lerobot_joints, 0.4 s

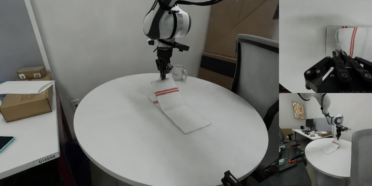R joints 2 53 -7 -80 6 137 -99, 739 -41 126, 6 -3 -100, -100 -7 -6, 9. Camera 95 333 421, 83 -31 -47, -36 -93 -1
{"j1.pos": 2.1, "j2.pos": 52.7, "j3.pos": -6.5, "j4.pos": -80.3, "j5.pos": 5.9, "j6.pos": 137.0, "j7.pos": -99.2, "grip.pos": 10}

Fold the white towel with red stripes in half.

{"j1.pos": -0.3, "j2.pos": 63.1, "j3.pos": -4.2, "j4.pos": -70.2, "j5.pos": 7.4, "j6.pos": 138.6, "j7.pos": -100.4, "grip.pos": 0}
